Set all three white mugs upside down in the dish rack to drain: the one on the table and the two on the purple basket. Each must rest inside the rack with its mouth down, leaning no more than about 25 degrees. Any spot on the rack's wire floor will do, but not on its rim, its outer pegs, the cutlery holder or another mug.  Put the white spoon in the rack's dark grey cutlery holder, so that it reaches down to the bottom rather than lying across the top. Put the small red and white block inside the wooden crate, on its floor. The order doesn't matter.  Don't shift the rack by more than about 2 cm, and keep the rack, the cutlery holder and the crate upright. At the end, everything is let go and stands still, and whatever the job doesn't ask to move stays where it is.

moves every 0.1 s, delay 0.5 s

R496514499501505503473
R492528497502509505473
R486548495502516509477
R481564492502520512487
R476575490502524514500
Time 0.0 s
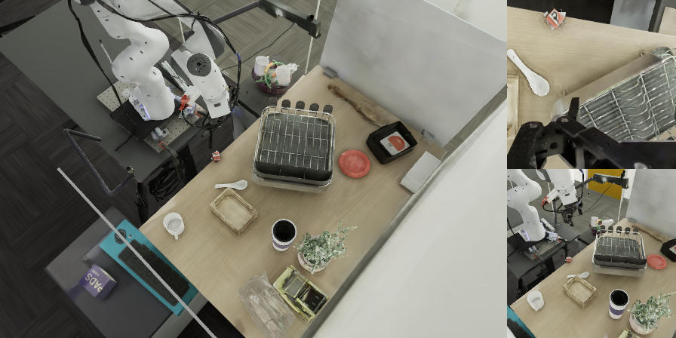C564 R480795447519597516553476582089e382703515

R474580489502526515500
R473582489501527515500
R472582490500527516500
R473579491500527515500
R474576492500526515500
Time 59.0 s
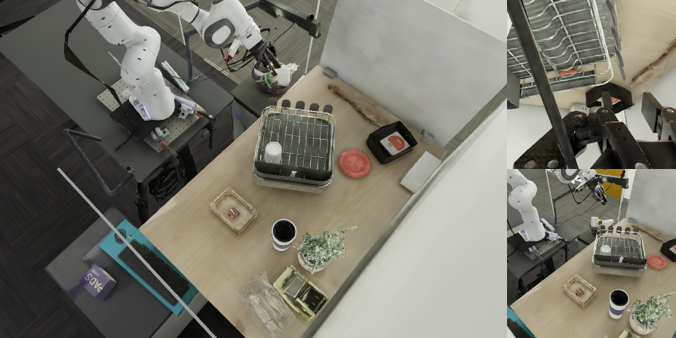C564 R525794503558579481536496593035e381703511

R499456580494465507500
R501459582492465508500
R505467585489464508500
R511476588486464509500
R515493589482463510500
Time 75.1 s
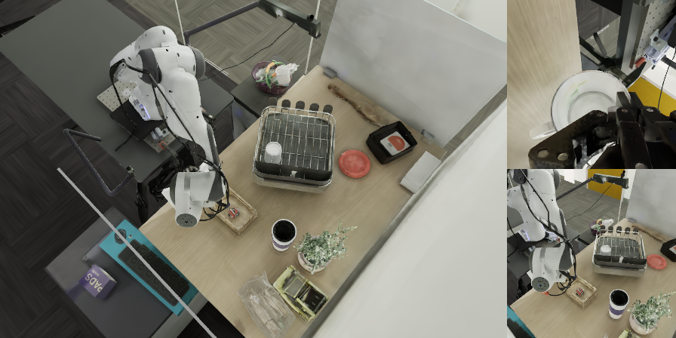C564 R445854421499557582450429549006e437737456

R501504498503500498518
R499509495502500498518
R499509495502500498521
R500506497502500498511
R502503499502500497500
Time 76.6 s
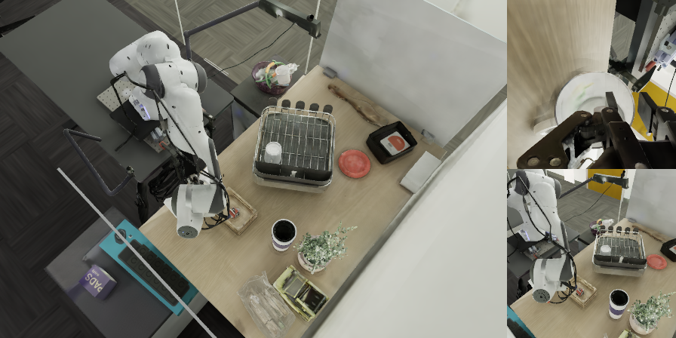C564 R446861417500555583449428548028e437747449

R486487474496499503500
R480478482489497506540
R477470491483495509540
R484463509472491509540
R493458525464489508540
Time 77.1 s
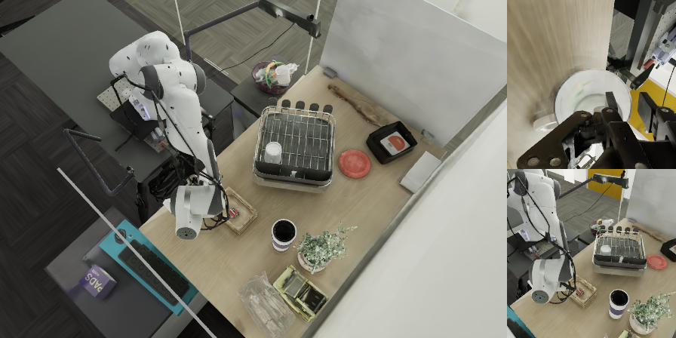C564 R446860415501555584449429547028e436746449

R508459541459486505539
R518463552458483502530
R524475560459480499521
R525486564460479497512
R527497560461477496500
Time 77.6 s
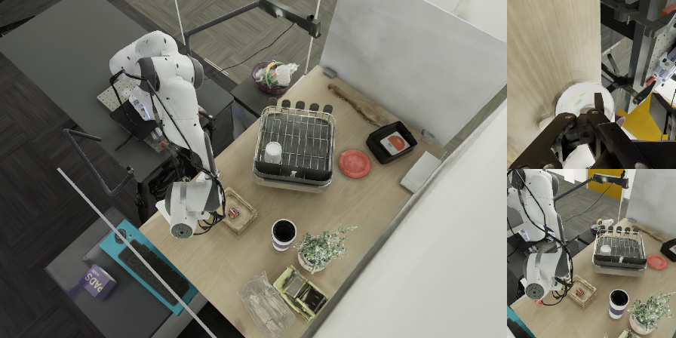C564 R439854407493568573450434556054e434739454

R530501556461477495500
R531507550462478494500
R532510545463480493500
R526516537465483493500
R521520530466486493500
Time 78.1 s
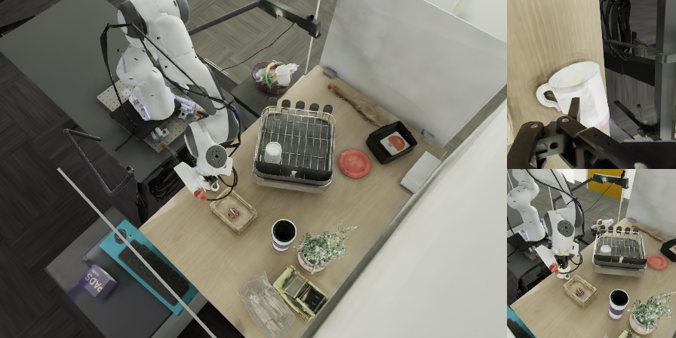C564 R449843417470592525439462569088e424711485

R514526520469490492500
R509531512471492492500
R504533505475494493500
R501534501479495494500
R501526501487497496500
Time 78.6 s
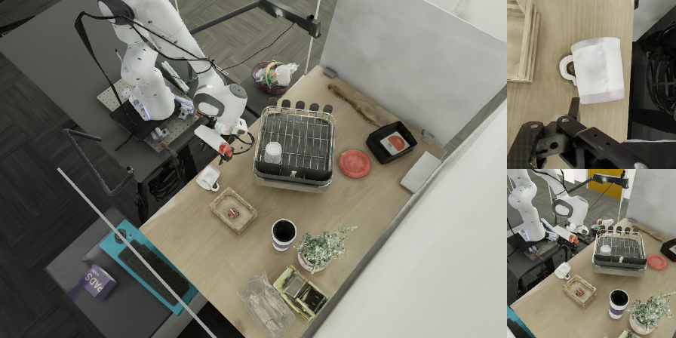C564 R459845429467589468421493561088e411704496

R501516502493498497500
R504507501497499498500
R505501501
R505499502
R503499503
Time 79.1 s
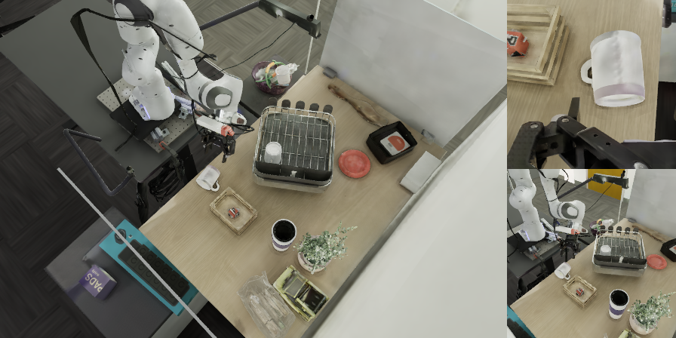C564 R461854431475572435416517551088e420707498

R502500504
R501500503
R499500502
R497500501
R496500500
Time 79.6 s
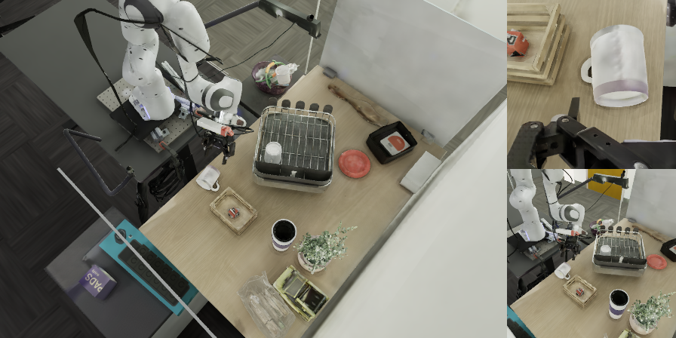C564 R461857431476570432416520550088e426709498

R497500500
hold
hold
hold
hold
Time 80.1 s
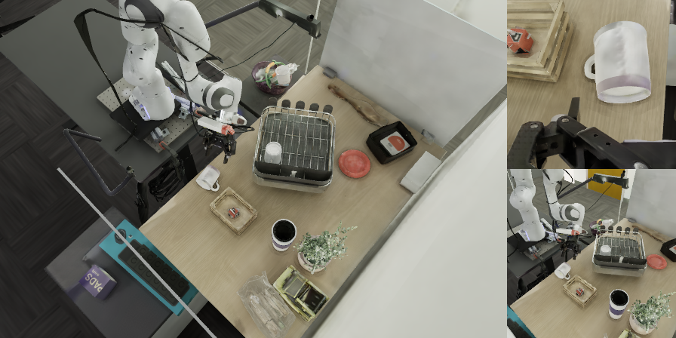C564 R462857431477569432415521549088e426709498

hold
R498506496
R496512490
R493519483
R491526478
R492529476
R494529475
R498526477
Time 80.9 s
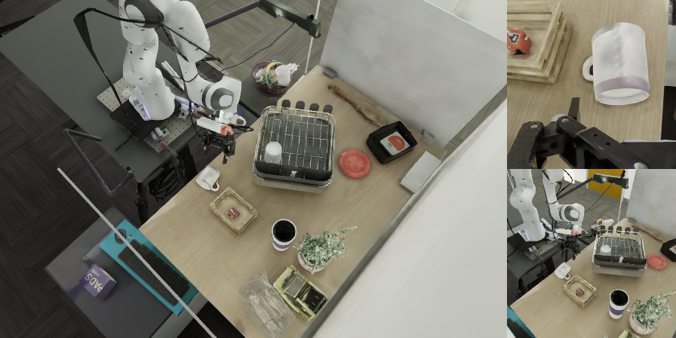C564 R461858431478569432415521549088e427709498

R499523480
R501517485
R502513489
R503509492
R503508494
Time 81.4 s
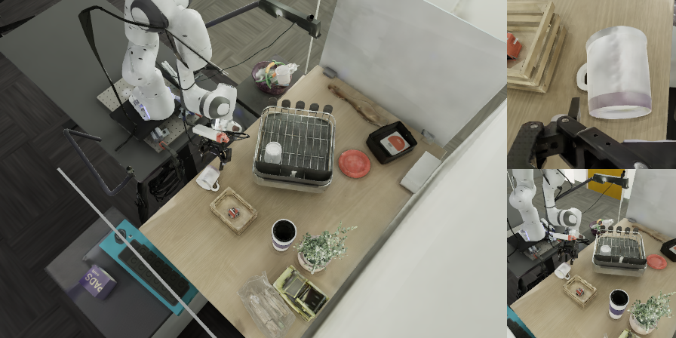C564 R457863426478570432415521549088e432712495

R502507495500500500460
R502507495500500500460
R501506495500500501460
R501505497500500501460
R502504499500500500460
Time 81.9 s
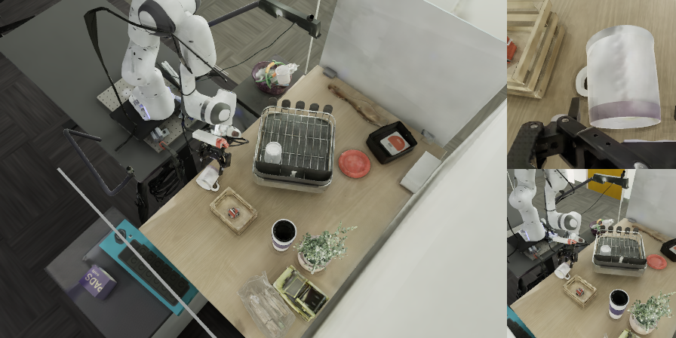C564 R457867423478570432415521549088e437715494

R501504501501500501460
R500504502501500501460
R500504503
R500504503
R500504503
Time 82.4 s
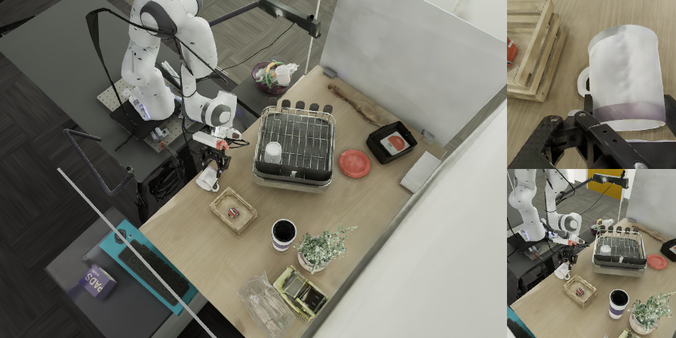C564 R457867421478569431416521549067e438715493

R500504503
R502494505500501499490
R505485506500502497490
R515468513499507490490
R525452520498512483490
R538436529496518474490
R544426535494522468490
R547424540494525465490
R548426542494526464490
R549431539495527464490
R551435536496527465490
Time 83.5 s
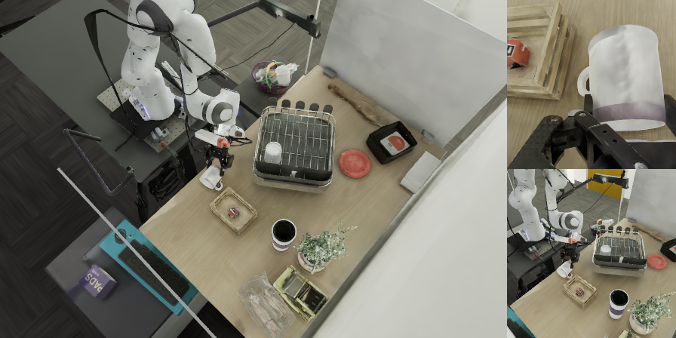C564 R463863422480571433422530555067e433713494

R556440532497527466490
R559444529497527466490
R563451528499527465490
R566457527500528464490
R571468524502529464490
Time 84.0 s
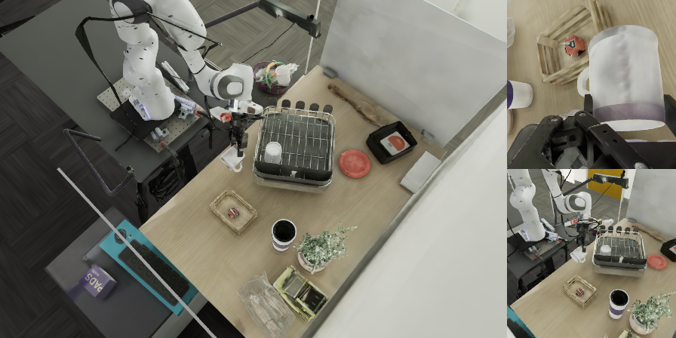C564 R487839432493572431464563569067e417705500

R575479521503530463490
R579497515505530463490
R582511510507530463490
R582528500509528464490
R582539492510526464490
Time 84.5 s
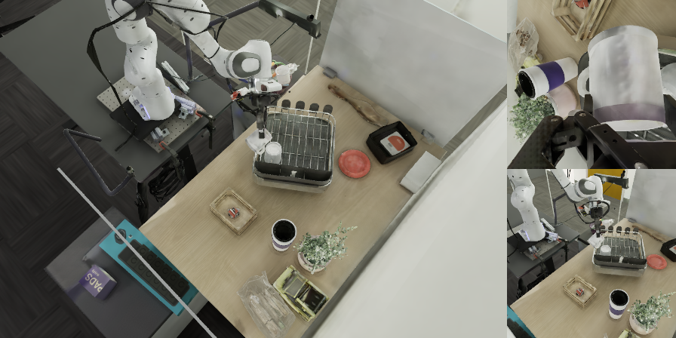C564 R514819440506571430521568570067e416705503

R575548481509523467490
R569551471509520469490
R557547469507516475490
R549541470505512479490
R534525482502507487490
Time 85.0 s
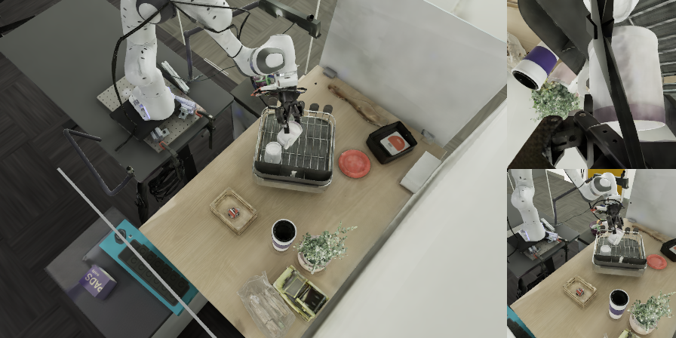C564 R542818442517569430573539556067e432711504

R522511493500503492490
R513500502499501496490
R507495506
R504493507
R502495507
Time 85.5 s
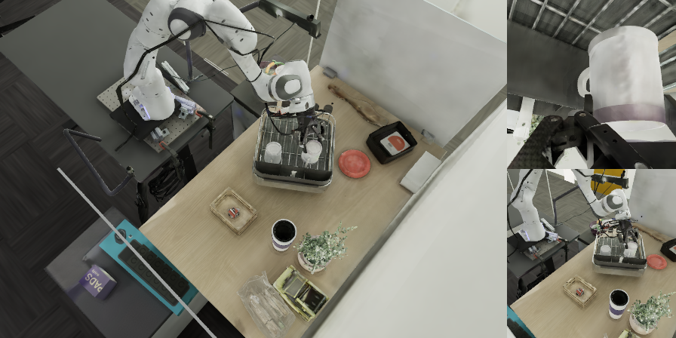C564 R562836431524569432592505538067e452726501

R500496507
R498497505
R497498503
R496499500
R495499499
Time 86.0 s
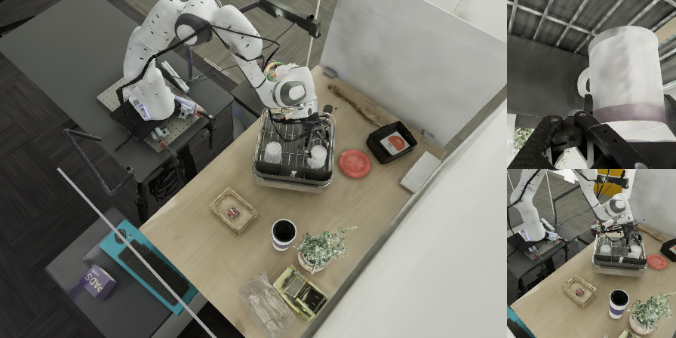C564 R567838428527567431593500536067e457731500

R495500499
R496500500
R497499501
R498499501
R498498501
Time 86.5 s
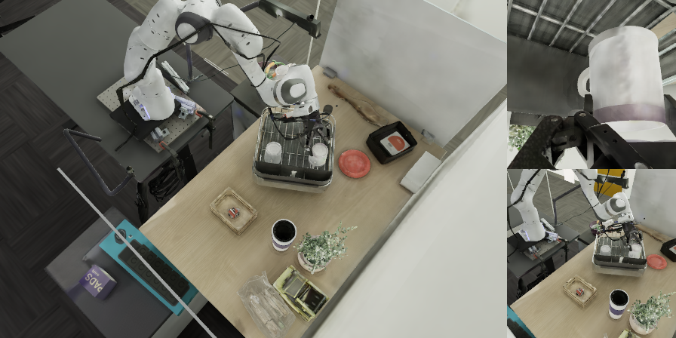C564 R568837430527567431593500537067e457731501

R498498501
R498498501
hold
hold
hold
hold
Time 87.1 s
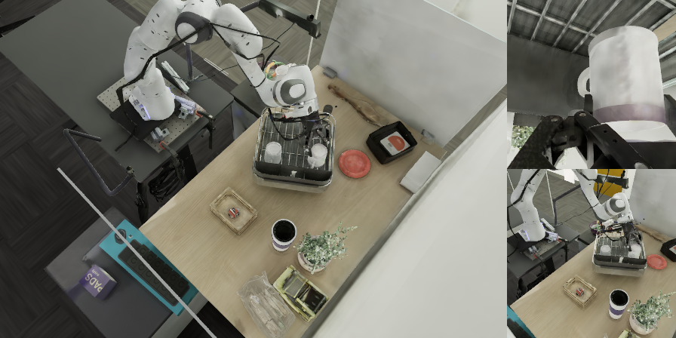C564 R567837430527567431593500536067e457731501

hold
R500509501
R501516503499500500490
R501524503
R503529503498499500490
R504528500
R506525498
R507517497
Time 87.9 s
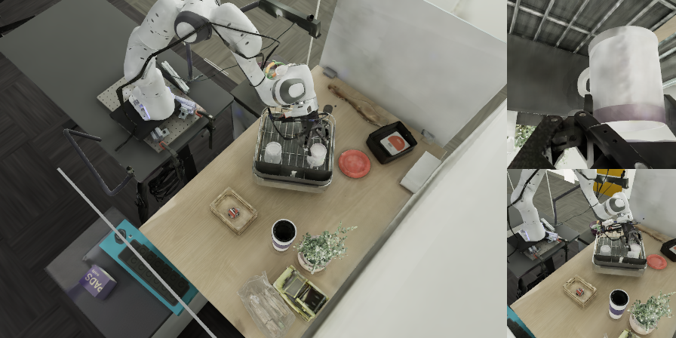C564 R566837430527567431593500536067e456730502

R509510496
R511506496
R511504496
R511504496
R510505497
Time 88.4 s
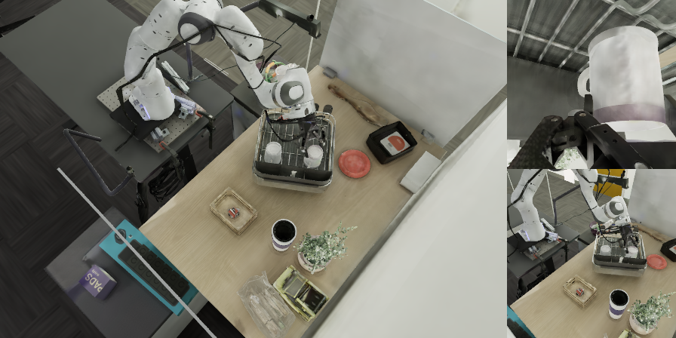C564 R564845432526567430593502536067e458732503

R508505499
R506504500
R503502500
R501502501
R499502501
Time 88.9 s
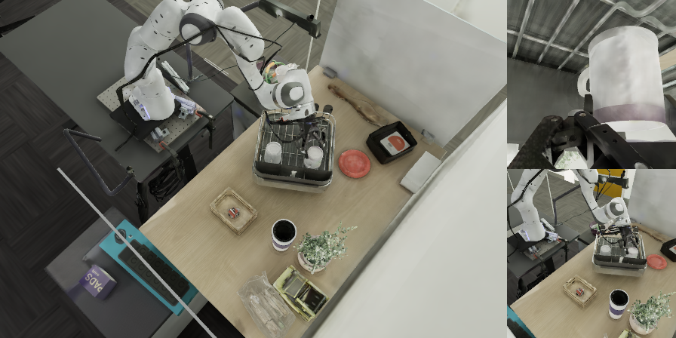C564 R565846431526566429593502536067e459734503

R498502501
R498502501
R498501501
R498501501
R498501501
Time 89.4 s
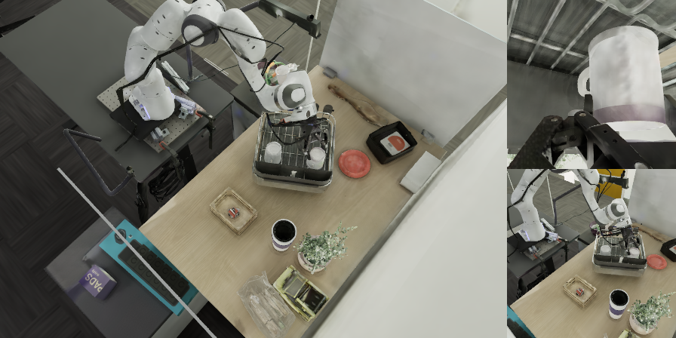C564 R567847431527566430593501537067e461736503

R498501501
R498501501
R498501501
R498501501
R498501501
R498501501
R498501501
R498501501
R498501501
R498501501500500501520
R498501501500500501520
R498501501500500501520
R500499500500500500512
R503495499
R504494499
R504494498
R504494498
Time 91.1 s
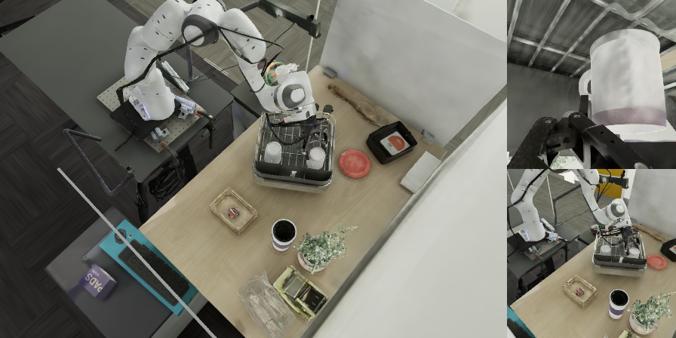C564 R566848431527566430593501537078e461736503

R503495498
R501497498
R499498498
R499499498
R497492502
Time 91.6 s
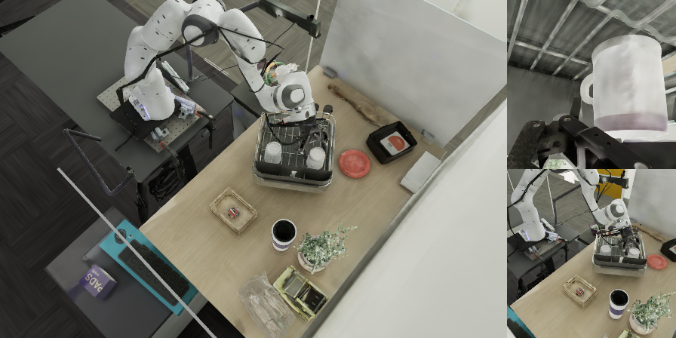C564 R566848431527566430593501537086e461735503

R496486505
R492474511
R488466518
R479457531501499501500
R470451541502498501500
R459448554505495500500
R450446563507493500500
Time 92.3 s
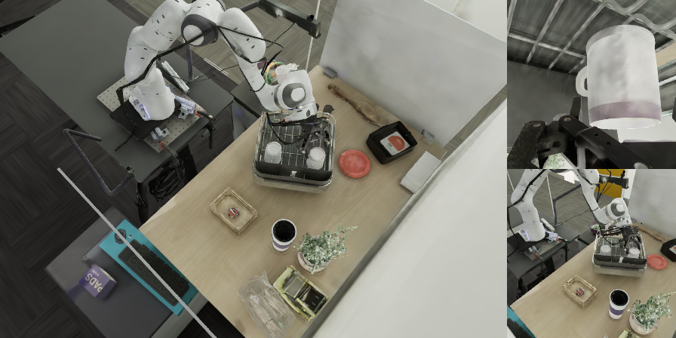C564 R568845431528566430593500537086e459734503

R441448569509491500500
R435450572510489499500
R432452573512487499460
R432454573514486498460
R434453572516484498460
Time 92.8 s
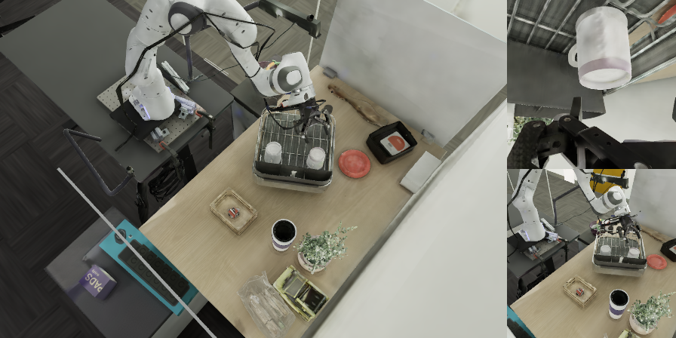C564 R565829443534566433591495541086e449723506

R436453571518483497461
R439451572518481498471
R442451573518480498480
R447452576519477499490
R450454578520474500500
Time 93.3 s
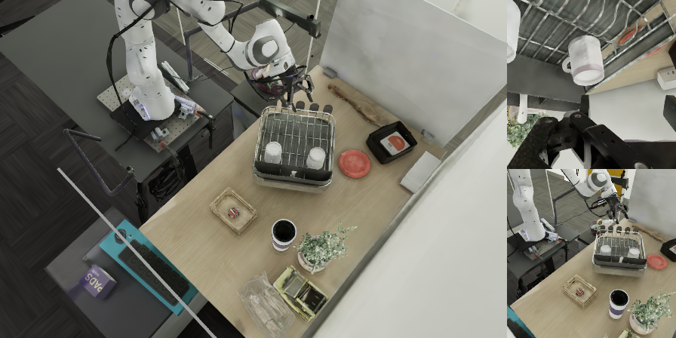C564 R550810470545573448584485552068e421706506

R457456579521471503500
R462458579522468506500
R469460580520465511500
R476459582518462515500
R485457583515462518500
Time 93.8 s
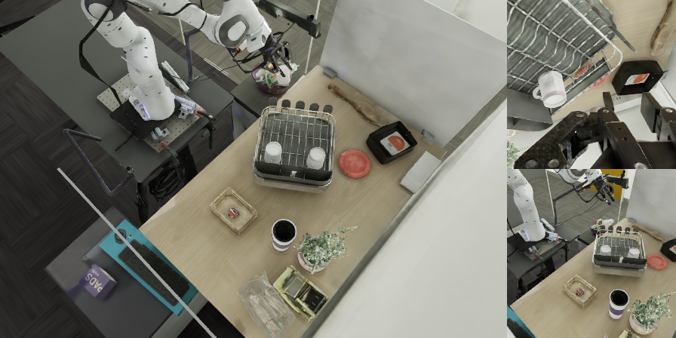C564 R534791499558579478568468566034e390702500

R494454583512462520500
R505456584507467520500
R513460586502472519500
R524471588495481516500
R532481592488488513500
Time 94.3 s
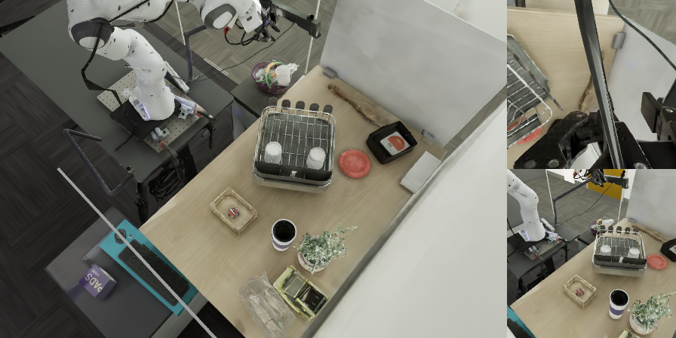C564 R523775530551583522541454579034e379708481

R538499591481497509500
R542514590475503507500
R544536580472510505500
R544553570470515504500
R541570554471518503500
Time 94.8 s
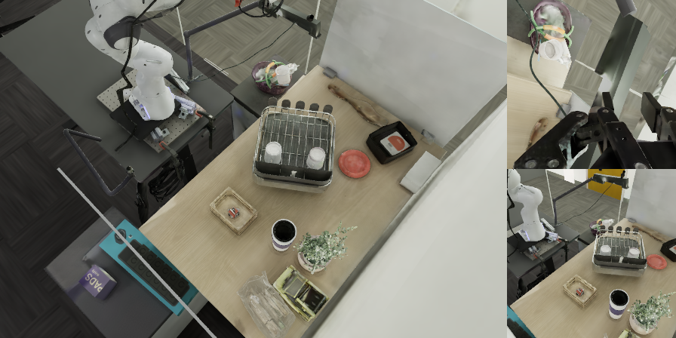C564 R521760561517587546521451584034e399707484

R537580541472520503500
R531588527475521502500
R526591519477522500500
R518593512479523498500
R512592508480523495500
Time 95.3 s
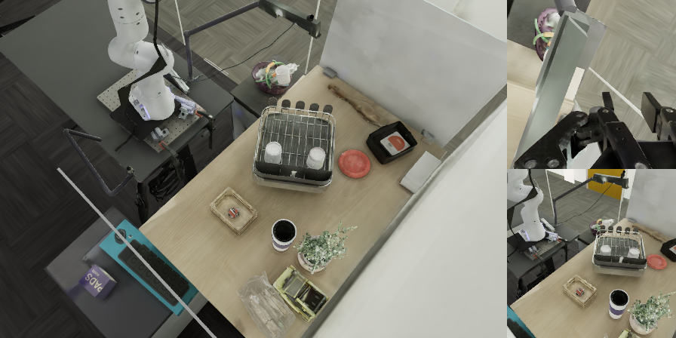C564 R532769589509597523530476592034e416707524

R508592503480522490500
R504592499480522486500
R498592494481520482500
R494592488482519480500
R490589479484517478500
